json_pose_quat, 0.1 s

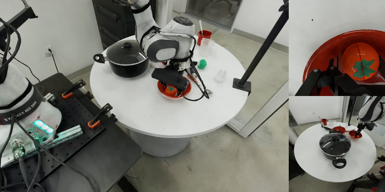R 502 -199 28, -1 1 -100, -19 98 1, 65. Camera 62 -456 574, 46 47 -76, 69 -73 -3
{"arm": {"position": [0.502, -0.199, 0.028], "rotation": [0.006, 0.095, -0.995, -0.003], "gripper": 0.065}}

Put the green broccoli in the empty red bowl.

{"arm": {"position": [0.503, -0.200, 0.044], "rotation": [0.003, 0.094, -0.996, -0.001], "gripper": 0.066}}
